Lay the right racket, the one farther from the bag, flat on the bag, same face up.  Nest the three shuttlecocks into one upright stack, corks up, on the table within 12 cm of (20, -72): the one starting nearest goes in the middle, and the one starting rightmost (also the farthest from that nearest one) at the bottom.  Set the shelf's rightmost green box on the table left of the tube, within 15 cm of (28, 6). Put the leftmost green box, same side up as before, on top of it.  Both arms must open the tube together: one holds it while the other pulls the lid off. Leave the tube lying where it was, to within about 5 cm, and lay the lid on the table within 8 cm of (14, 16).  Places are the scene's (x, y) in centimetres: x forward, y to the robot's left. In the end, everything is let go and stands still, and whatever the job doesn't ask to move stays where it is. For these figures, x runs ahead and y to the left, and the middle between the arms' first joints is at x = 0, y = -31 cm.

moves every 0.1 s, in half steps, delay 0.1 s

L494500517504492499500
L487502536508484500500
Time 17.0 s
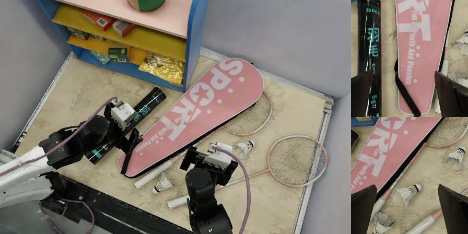C573 R523701284524552582594508467086 L465713309563559550568488428086

L478502563515472498500
L472498588521460497500
L470494604526454494500
L470490610531452493500
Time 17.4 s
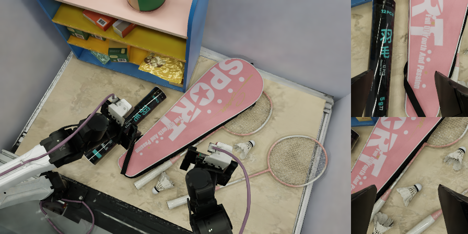C573 R523701284524552582594508467086 L461715317555557561577493437086

L479488583524462494500
L479484585527462492500
L478480589529460493500
L479482577525466492500
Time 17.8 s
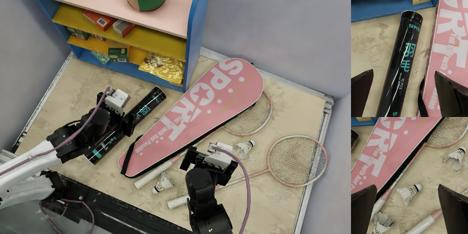C573 R523701284524552582594508467086 L458716329544550575587498451086

L473484582524462494500
L472480588527460492500
L477480575525466492500
L472482580524462494500
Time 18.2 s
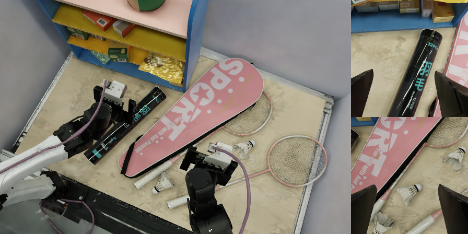C573 R523701284524552582594508467086 L455717340531543585594501466086

L471480575526464494500
L474478572524466494500
L473478567524468494500
L477474560522470495500
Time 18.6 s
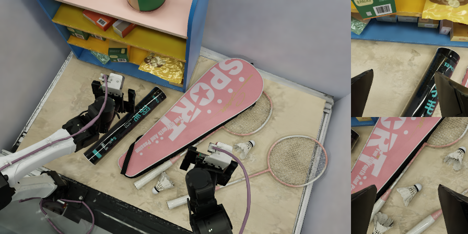C573 R523701284524552582594508467086 L452718348519536591598502479086

L478472554522474495500
L480474549519476497500
L483468543518480494500
L486466538518482494500
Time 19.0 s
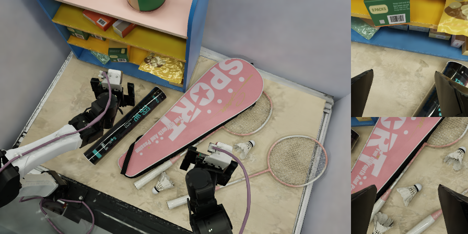C573 R523701284524552582594508467086 L449719354510531594599503489086

L489466536516484496500
L489466534516486496500
L489466534516486496500
L491462535516486496500
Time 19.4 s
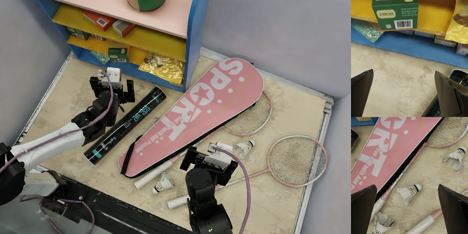C573 R523701284524552582594508467086 L448719357505529596600503494086

L495462530514488495500
L496462524513490497500
L497462520511492497500
L498464518511494497500
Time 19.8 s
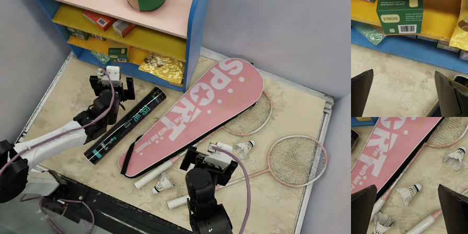C573 R523701284524552582594508467086 L447719358502527596600503497086

L498466516509494496500
L498466516509496496500
L499470514509496496500
L498482510505498497500
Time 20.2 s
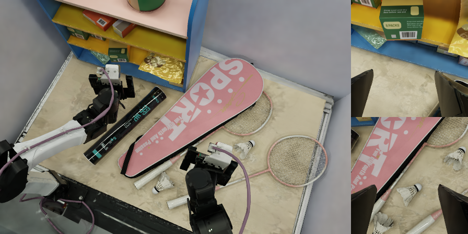C573 R523701284524552582594508467086 L447715360501524597600501498086

L499494504
hold
hold
hold
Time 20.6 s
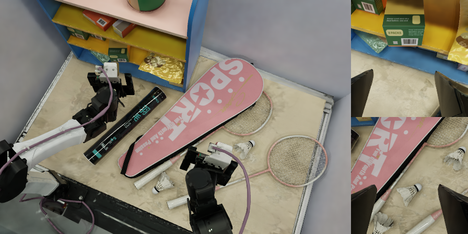C573 R523701284524552582594508467086 L447714361501522597600500499086

hold
L500510525501498502500
L500514549
L500518576504496501500
L501516585506500500500
L507506570507502496500
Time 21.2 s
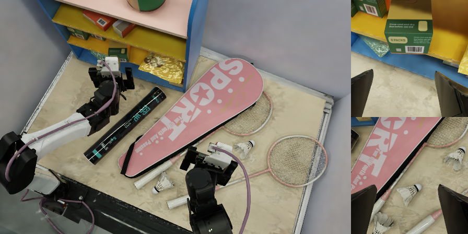C573 R523701284524552582594508467086 L445718371494522597600503505086

L514498561507506496500
L516490551505508495500
L517486548505508495500
L513492538503508497500
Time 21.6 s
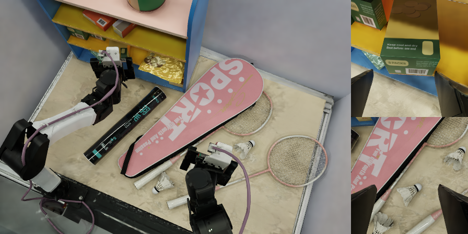C573 R523701284524552582594508467086 L445719380494520598600502506086

L513496532502508499500
L512498526500508498500
L513498522500508498500
L512498519500508498500
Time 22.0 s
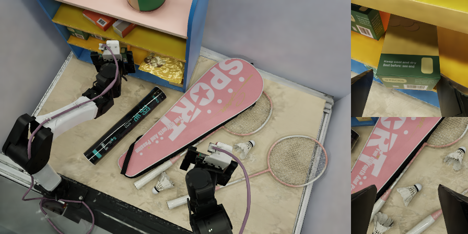C573 R523701284524552582594508467086 L445718385494519598600501505086

L512500517500508500500
L510502517500506500500
L511502515498506500500
L510502509498506500500
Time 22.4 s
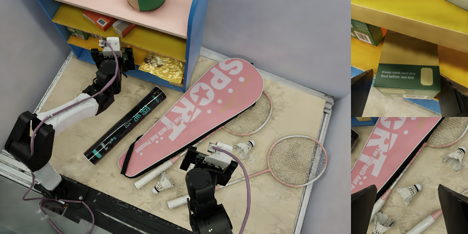C573 R523701284524552582594508467086 L445718387495519598600501505086

L509500504498506500500
L508504500498506500500
L509506498498506500500
L509508498498506500500
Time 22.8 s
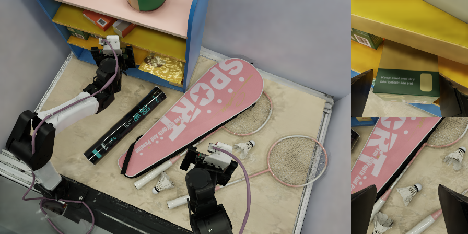C573 R523701284524552582594508467086 L445717388495518598600501505086

L509506498498506500500
L509506498498506501460
L504506499498504501460
L502506499498502501460
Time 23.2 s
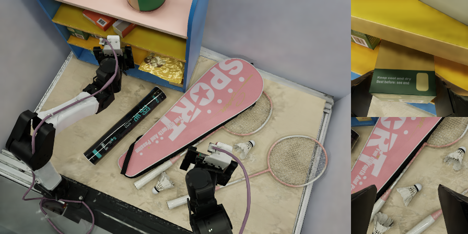C573 R523701284524552582594508467086 L446717388497518598600500503064

L499506498498500501460
L499506498498500501460
L499506498498500501460
L499506498
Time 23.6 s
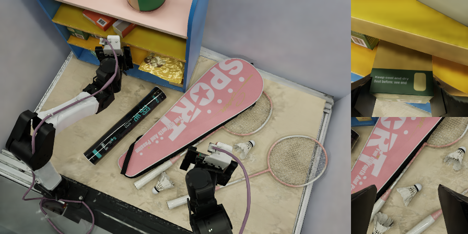C573 R523701284524552582594508467086 L447717388497519598600500502064

L499506498
L499506498
L499506498
L499506498
L499506498
L499506498
L499504498
L499504498
L499504498
L498506500
L498504500
L499506498
L500490485
L499476473
L498476444
L496478419
L497478421
L500476416505498497490
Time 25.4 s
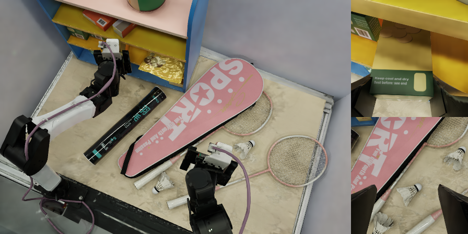C573 R523701284524552582594508467086 L445717380498523597600503501063

L500474416508498494490
L500472418508496494490
L499470411510496492490
L499468411510496492490
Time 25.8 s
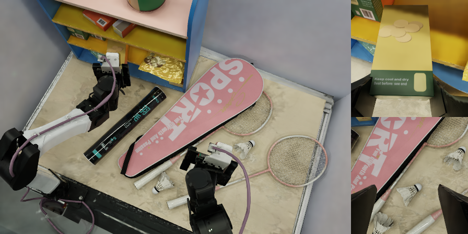C573 R523701284524552582594508467086 L446718368499524597600506500064

L498468419511494490490
L485472420511496488490
L472476423512498486490
L465478434512496484490
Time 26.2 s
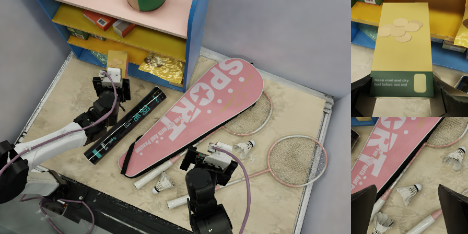C573 R523701284524552582594508467086 L444720354501525597600509497063

L453484457513500483490
L447482483516504479490
L435488494516508475490
L455470505519508474490
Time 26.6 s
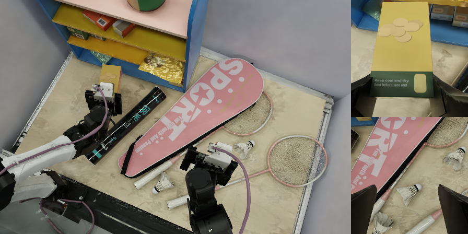C573 R523701284524552582594508467086 L433728346502531595599512494063

L466462514521514474490
L473460518525520475490
L458472518524522477490
L468464519526518480490
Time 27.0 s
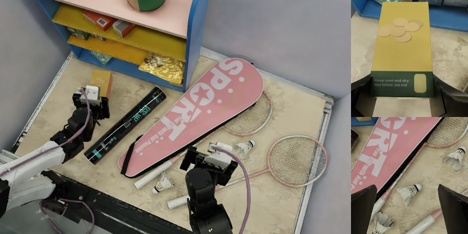C573 R523701284524552582594508467086 L422735345506535593599508491063

L476460521528520480490
L480454524530526479490
L465460524530528479490
L471450526531522483490
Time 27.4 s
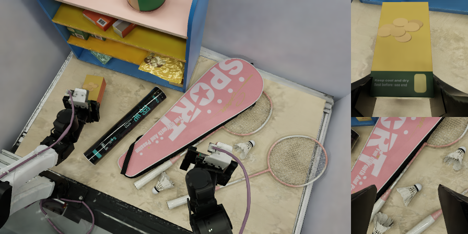C573 R523701284524552582594508467086 L412742345511539591599504486063

L479448526534526486490
L483448527536530488490
L468460527536532488490
L470460528535524492490
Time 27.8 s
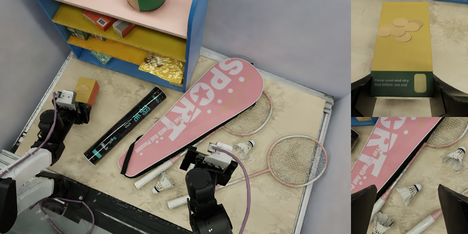C573 R523701284524552582594508467086 L403747344518540590598498481063

L479462528534530496490
L484456529538532497490
L480456532539532500490
L481466528537524501490
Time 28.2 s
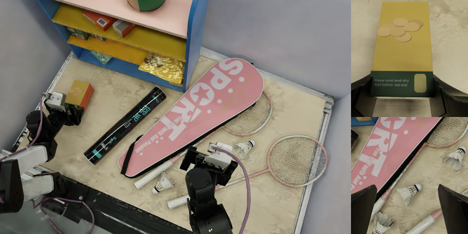C573 R523701284524552582594508467086 L396751345526539588596493475063

L494472523534522504490
L501476521532518506490
L504474517528512505490
L504474516526510504490
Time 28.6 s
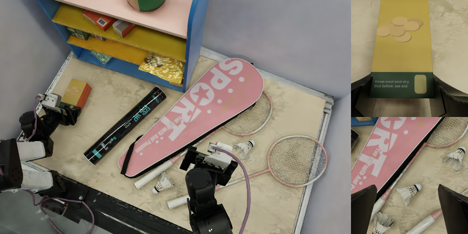C573 R523701284524552582594508467086 L394753347532534589595494468063

L503480511521506505490
L504486509519506505490
L502492507516504504490
L502496507514504503490
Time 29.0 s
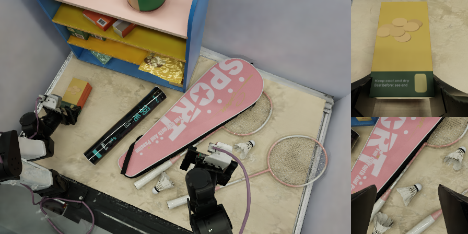C573 R523701284524552582594508467086 L394754348534530589594497466064

L501500502510502500490
L502500500508502500490
hold
L501500496
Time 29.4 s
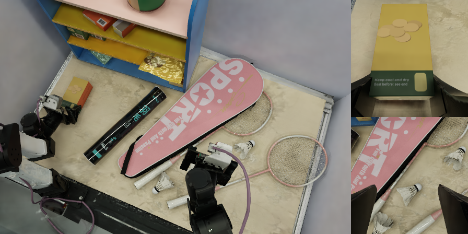C573 R523701284524552582594508467086 L394754349535527590593499464064

L501500496
L501500496502498500523
L501500496502498500523
L501500496500498500522
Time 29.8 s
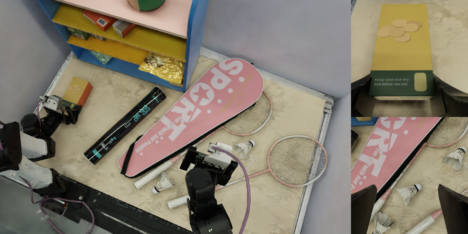C573 R523701284524552582594508467086 L394755348535527590593498464083

L497490503
L498484510508500502500
L498484510508500502500
L498484510506500501500
L498486508506500501500
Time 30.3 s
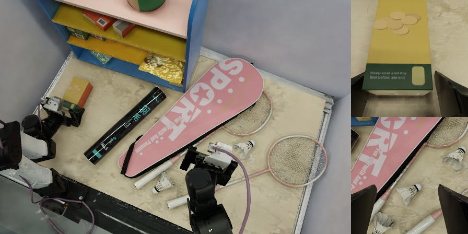C573 R523701284524552582594508467086 L395756347535528589593498465085

L498486508506500501500
L498486508
L498488508
L498488508
L499492506
L499496504
